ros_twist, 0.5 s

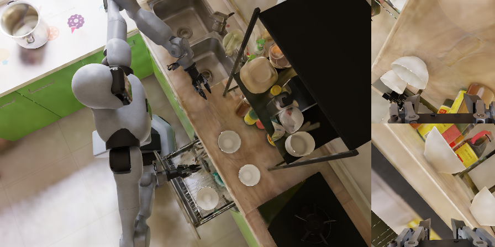R 310 -253 402, 98 12 -17, 21 -57 79, 30. L 409 108 545, 45 -73 -52, 51 69 -51, 64. Camera 222 -351 1873, 3 23 -97, 99 -14 0

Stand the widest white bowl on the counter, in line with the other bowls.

right_twist: {linear: {x: 0.002, y: -0.031, z: -0.088}, angular: {x: 0.12, y: 0.29, z: -0.31}}
right_gripper: {position: 0.030}
left_twist: {linear: {x: -0.031, y: 0.069, z: 0.012}, angular: {x: -0.15, y: -0.05, z: -0.05}}
left_gripper: {position: 0.069}
